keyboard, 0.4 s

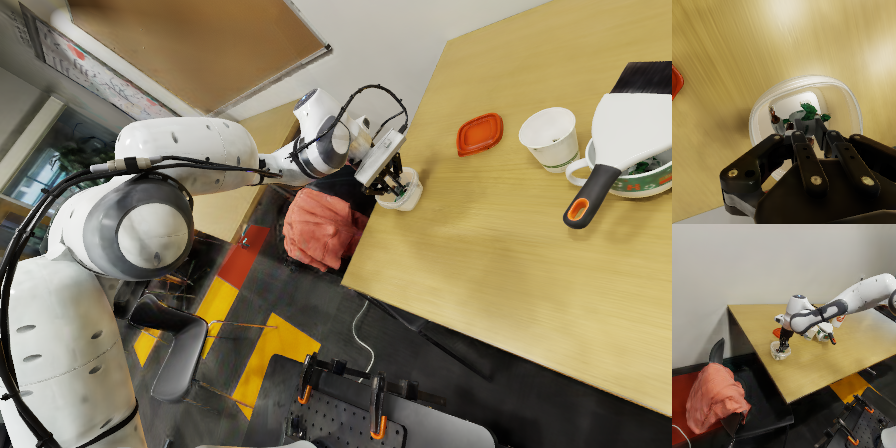R -307 579 600, -1 100 -4, -83 -3 -56, 19. Camera 636, -54 59 61, 74 67 0

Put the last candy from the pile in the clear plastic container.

> x19
